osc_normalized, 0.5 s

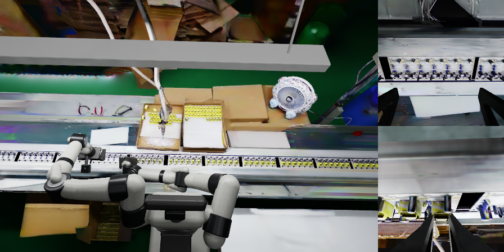R 354 311 -11, 60 -1 -80, 3 100 1, 17. L 308 479 119, 0 1 -100, -1 100 1, 89. Camera -111 -29 1288, 48 -1 -88, 2 -100 2

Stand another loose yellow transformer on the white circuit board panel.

[0.005, 0.003, 0.012, 0.004, 0.014, -0.010, 0.37, 0.000, 0.000, 0.000, 0.000, 0.000, 0.000, -0.98]
